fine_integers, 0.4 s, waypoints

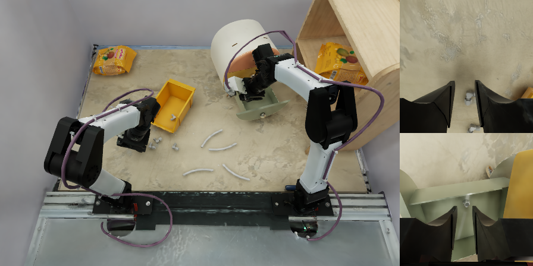R 402 -139 83, 13 45 -88, 94 23 26, 25. L 216 274 30, 6 44 -90, 99 -10 2, 36. Camera -168 31 879, 46 1 -89, 1 -100 -1
40156,-13894,8320,-17189,-23254,-6788,2486,21577,27388,3041,-20800,-18810,-5037,3553

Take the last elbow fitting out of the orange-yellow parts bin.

40124,-13978,8034,-17296,-23184,-6661,2493,23695,26221,7099,-25468,-15593,-4825,3578
